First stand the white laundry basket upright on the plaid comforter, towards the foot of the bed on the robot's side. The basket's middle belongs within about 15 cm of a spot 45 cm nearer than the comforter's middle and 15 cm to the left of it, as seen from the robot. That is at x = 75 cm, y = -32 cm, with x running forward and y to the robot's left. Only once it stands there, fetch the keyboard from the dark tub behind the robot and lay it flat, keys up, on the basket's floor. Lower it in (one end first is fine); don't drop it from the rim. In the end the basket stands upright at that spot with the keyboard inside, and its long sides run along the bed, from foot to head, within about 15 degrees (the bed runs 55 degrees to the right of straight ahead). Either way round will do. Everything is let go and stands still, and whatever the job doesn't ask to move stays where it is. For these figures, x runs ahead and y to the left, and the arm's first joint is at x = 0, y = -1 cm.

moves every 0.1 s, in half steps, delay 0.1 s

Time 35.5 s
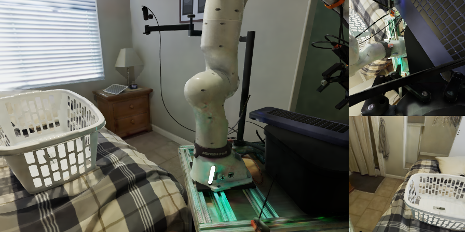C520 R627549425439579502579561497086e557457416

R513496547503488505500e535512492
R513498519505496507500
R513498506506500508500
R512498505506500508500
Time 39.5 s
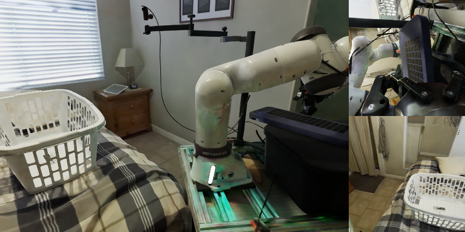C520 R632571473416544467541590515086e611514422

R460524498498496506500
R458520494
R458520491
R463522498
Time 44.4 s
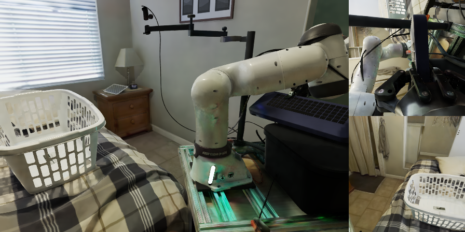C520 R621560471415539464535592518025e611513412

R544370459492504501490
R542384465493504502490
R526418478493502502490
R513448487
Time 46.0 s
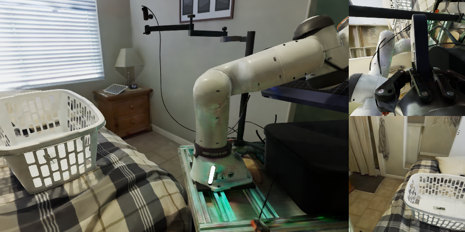C520 R628539465415538464535593513025e610508417

R499502494e500502490
R504500480502504501490e498494480
R513494456500510500490e494484464
R518486427500516500490e486470442
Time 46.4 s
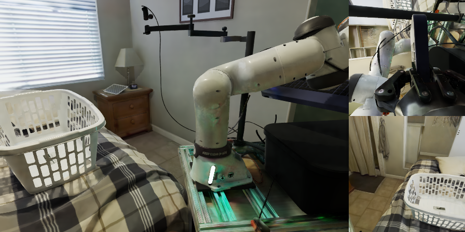C520 R629539464414537465535593514025e610508416

R522480394498524499490e475454423
R522472366498530499490e462436404
R518466339498536496490e445416393
R509462319498540496490e428402386
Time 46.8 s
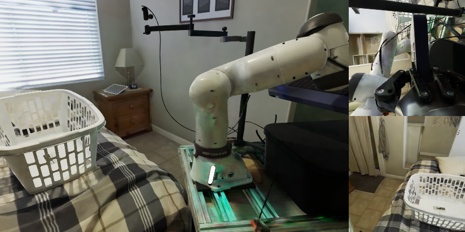C520 R632537450409536477535593509025e607506405

R496460300497546495490e408390385
R478460288498554493490e388382390
R457462278498562493490e369378398
R434462275499568492490e352374409
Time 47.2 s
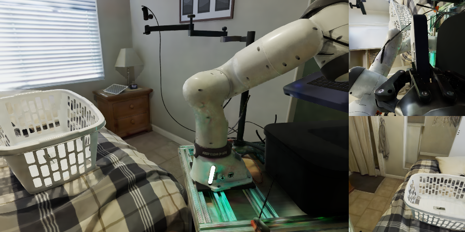C520 R633530420406534500534594499025e597496388

R410462276500576490490e337372431
R385462281502580488490e326372453
R360460292501586486490e321374482
R336458309500588482490e319378509
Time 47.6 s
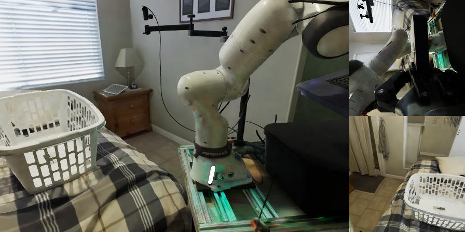C520 R622523385414534538532594488025e577483373

R319456330498592477490e323382539
R305456356494592472490e335388566
R297456382491592470490e351396593
R294456411485592467490e372406612
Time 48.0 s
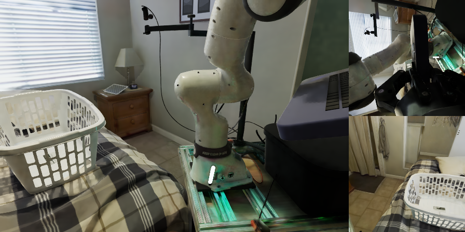C520 R597515356445538574529592475025e552471371

R296458436481590466490e396416627
R304460461477586465490e418428634
R316464481473580467490e444438638
R334468498469572469490e465450634
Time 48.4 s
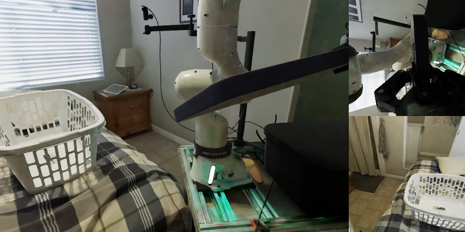C520 R567507343491546588525587457025e535461382

R352472510466566472490e486458628
R371478518465558476490e500468617
R391482522467550481490e509476603
R410488522469540485490e516482588
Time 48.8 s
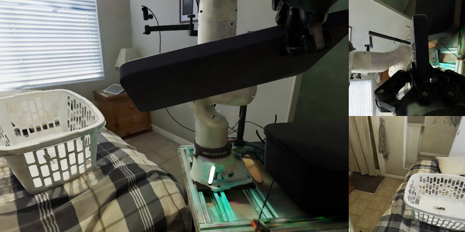C520 R545500343528554579517578440025e529455397

R431494518472530490490e518488569
R453502513477520494490e518492551
R472508506481510498490e515494535
R483510502486504499490
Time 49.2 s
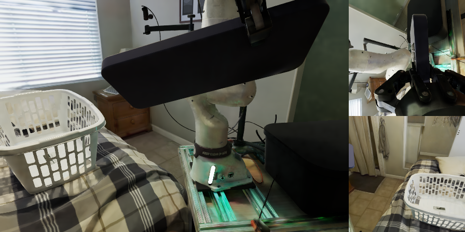C520 R535497345544558569510572432025e530454405

R486512499487500500490
R484510497487498500490
R483510496487498500490
R483508496487498500490
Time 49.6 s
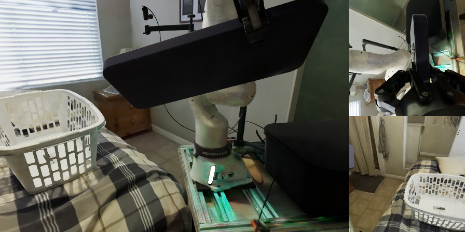C520 R536498346545559568510572431025e531453406

R484508497489500501490
R484504500493500502490
R487504503
R492502504
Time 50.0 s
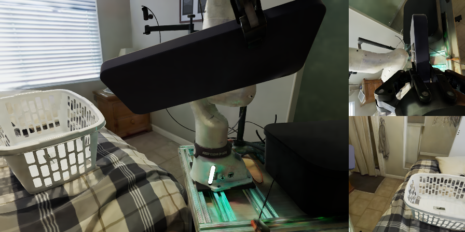C520 R534498345545562564510568428025e531453407

R496502502
hold
hold
R482506490497502500490e494500492
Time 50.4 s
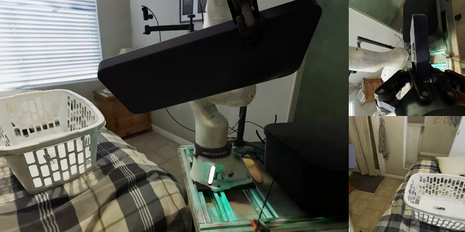C520 R534499346544562564510568427025e532453408

R430518471490508502490e478502482
R349536451481518508490e457506467
R247554442473528514490e427512450
R286542451480522509490e431512451
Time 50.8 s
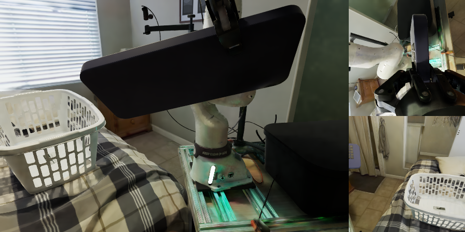C520 R522502343544569558504563422025e530453408

R218552468479526516490e409520441
R149566504480526528490e389530437
R218550506484518526490e408526448
R151556568489520532490e385538454
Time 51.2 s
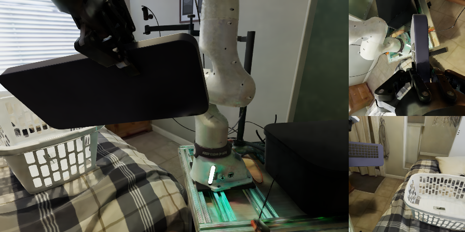C520 R479512342544580541485551415025e520455403

R263534552495512522490e413530464
R189540623502510535490e392542474
R280524588502506525490e420534478
R210526676512506536490e395546489
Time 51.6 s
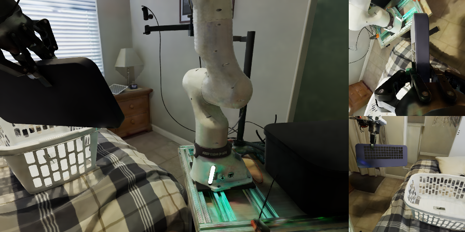C520 R436519358535587534470545416025e507459401

R292516630510502526490e421538489
R243510718522500533490e401550501
R319504654518498522490e424540497
R291494732530496527490e407552509
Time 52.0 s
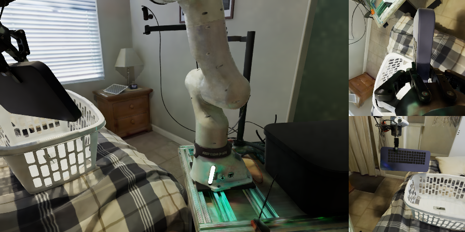C520 R402522386524589538460545420025e496463402

R354492659524496518490e429542504
R338480719534492518490e419552514
R348468745540490515490e417556520
R379472685534490512490e433548512
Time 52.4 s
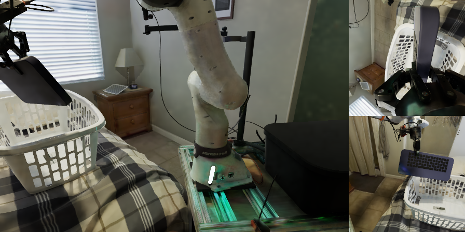C520 R381521420516586549455551427025e487468405

R397468672532490508490e437548513
R424472611526490506490e451540506
R440476557520488504490e463532498
R452482517516490503490
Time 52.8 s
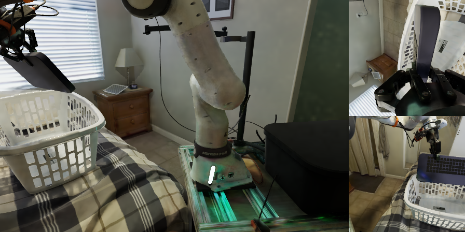C520 R371519448513579559453558433025e481472409

R460486495512490502490
R463488488509490502490
R466490490509490502490
R469490490509490502490
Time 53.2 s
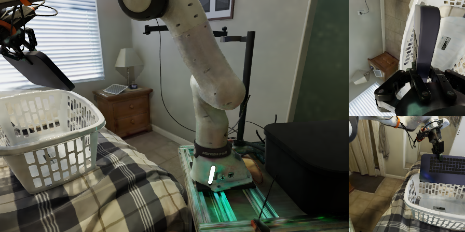C520 R369518450512578561454559434025e479473409

R474492491509492502490
R479496493506494502490
R487498500
R495498503
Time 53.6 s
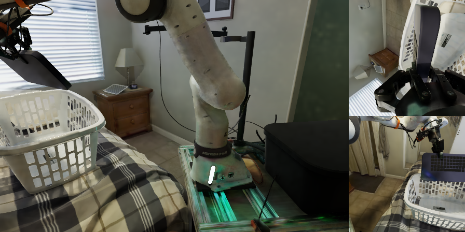C520 R365517448510576564456561434025e478474408

R499498507
R502498507
R503500505
R503500503
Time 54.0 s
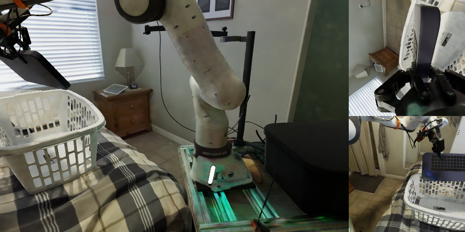C520 R365516448509576565456561435025e477475408

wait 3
R505532504498504499490
R506562508498508499490
R506562508498508499490
R508580509497510500490
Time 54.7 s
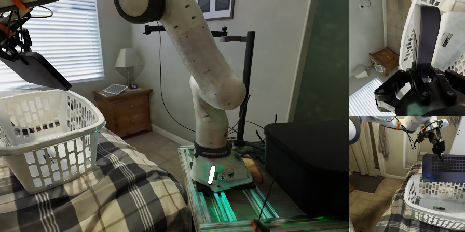C520 R365519450510575565456562435025e477475408

R509588508496512502490
R512598507495514503490
R515606507495516503490
R518610507493518502490
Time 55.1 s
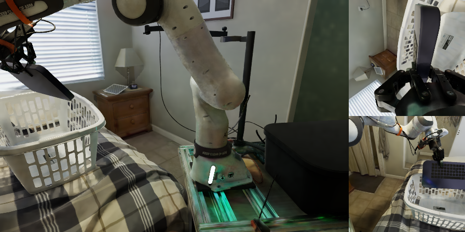C520 R365531452513575564455562436025e476476409

R518610507494518501490
R518610507494518501490
R518608507496520502490
R518606507495520503490
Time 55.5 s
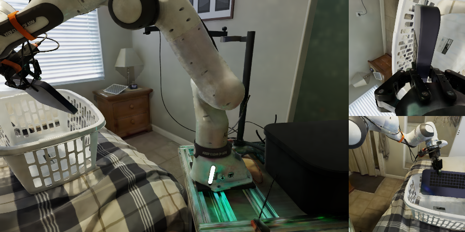C520 R366546454516576563453562437025e473478409

R519606505495520503490
R521604507495520503490
R521604507496520502490
R522604508496520502490
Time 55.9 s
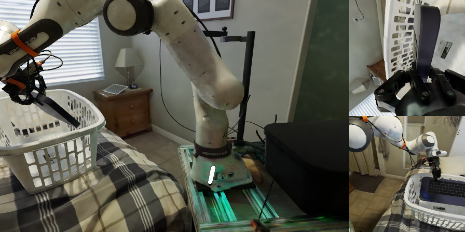C520 R366561457519577561449561439025e470482410

R522604508496520502490
R522604508496522502490
R522604508496522502490
R519604508496520502490
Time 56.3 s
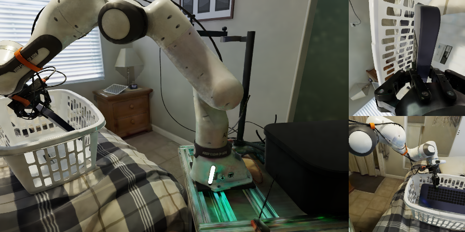C520 R367576459523577559446561441025e466487411

R516596508497518500490
R510594510497516500490
R504594511497514500490
R499572507496514502490
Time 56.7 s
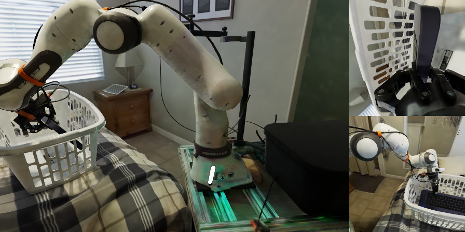C520 R368590462525577558445561442025e462493412

R499574504497514503490
R500570503497514503490
R504562498499514502490
R511560493500514503490
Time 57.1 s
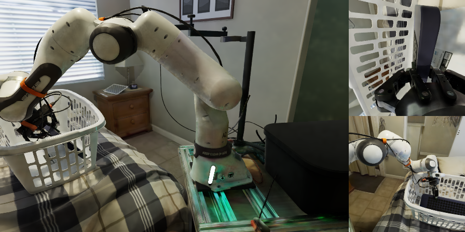C520 R366600463525578558444560443025e459499412

R518562494500512503490
R522566495500510503490
R524566496500508503490
R524556499499508502490
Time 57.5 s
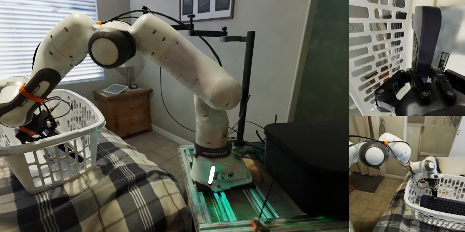C520 R366604462524577559442560445025e458501412

R526550500499508502490
R526546503500508500490
R529546503500508500490
R529546503502506501490
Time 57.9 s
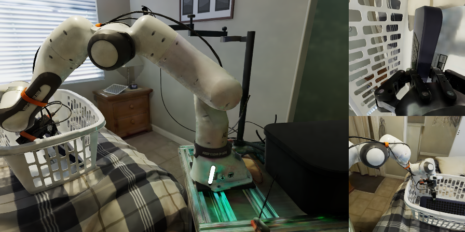C520 R366607461524577559440559446025e457502411

R530550501502508501490
R532550503502508501490
R532548503500508500490
R533548504499510502490
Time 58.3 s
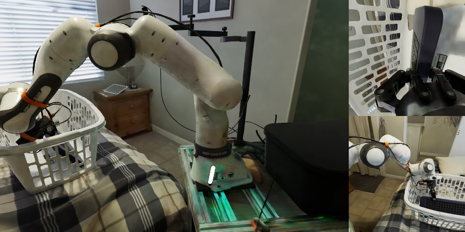C520 R365608461523577560441560446025e457502411

R533548504499510502490
R533548504497510500490
R533548504497510500490
R533548504497510500490
R533548504497510500490
R533548504497510500540
R533548504497510500540
R533548504497510500540
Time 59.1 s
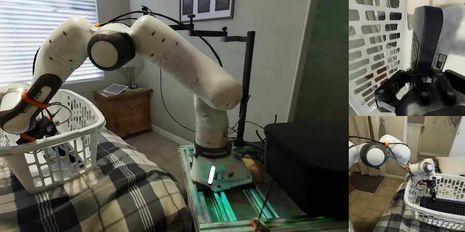C520 R365608461522577560440559446030e457502411

R537540502498510496540
R530524499498508496540
R521510497498506496535
R514500496497504497526
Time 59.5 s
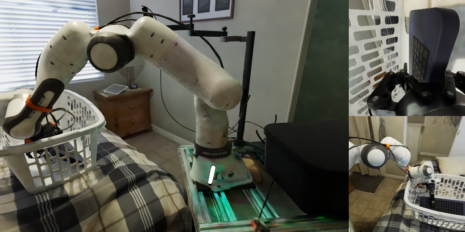C520 R368614462523577560439559448064e457504411

R507494495498502499518
R501490493498502499509
R496486492
R496486492
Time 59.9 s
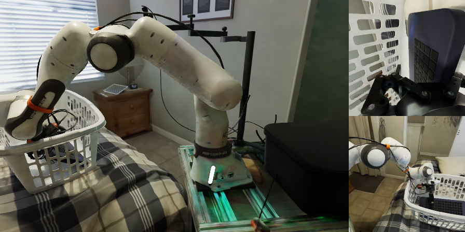C520 R370616462525577559438559448086e457504411

R495486493
R497486495
R497488495
R498492496
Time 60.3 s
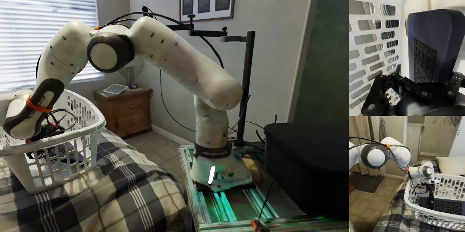C520 R370614462525577558438559449086e457504411

hold
R492496509494500501500
R485492519490504500500
R477508512482506500500
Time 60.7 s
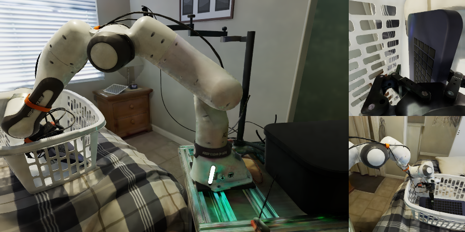C520 R369613461525577558438559449086e457503411

R472526506479508501500
R468550497477508502500
R467570493477506502500
R465584492477506502500
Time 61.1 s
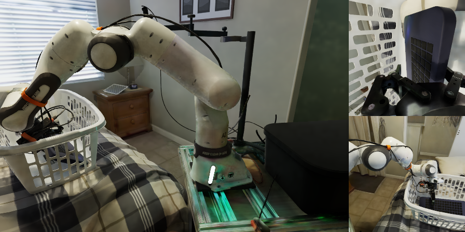C520 R367614460527583548435553446086e456505415

R467590493479504503500
R468592497479504503500
R470590501481504505500
R467582502484502507500
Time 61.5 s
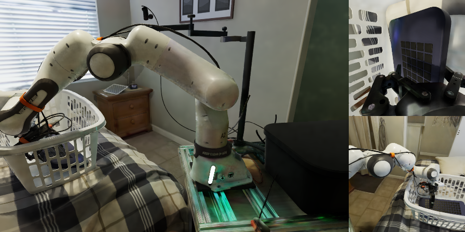C520 R364624457528588538433546442086e454512418

R463574501486500507500
R455556494491498508500
R450540488496498507500
R456504490498498506500
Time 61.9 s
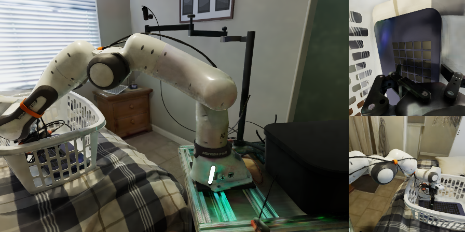C520 R361631455527591532432542440086e452519421

R469476487
R485444490
R496420492497500503500
R513394497498498506500
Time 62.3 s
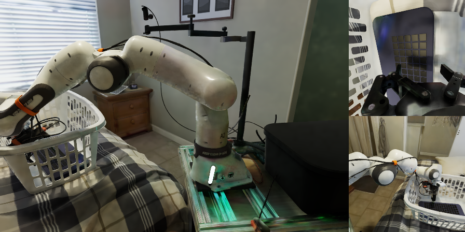C520 R356625453524591532431540440086e452519420

R527374502496498507500
R543364504496496507500
R549360507498496509500
R560366503495494509500
